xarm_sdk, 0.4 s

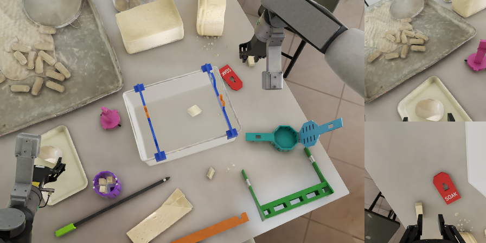R 567 -333 82, 12 4 -99, 34 94 8, 26. L 500 273 80, 68 -15 -72, -43 -88 -22, 70. Camera 181 27 968, 30 -12 -94, -38 -93 0
right.set_servo_cartesian([566.8, -332.9, 82.3, 175.6, 5.5, 159.7])
right.set_gripper_position(312)
left.set_servo_cartesian([500.4, 272.8, 80.4, -163.0, -41.3, -37.4])
left.set_gripper_position(846)

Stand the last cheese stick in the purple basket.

right.set_servo_cartesian([572.9, -347.4, 58.0, 177.9, 7.5, 162.3])
right.set_gripper_position(329)
left.set_servo_cartesian([500.5, 272.6, 80.4, -163.0, -41.3, -37.3])
left.set_gripper_position(850)
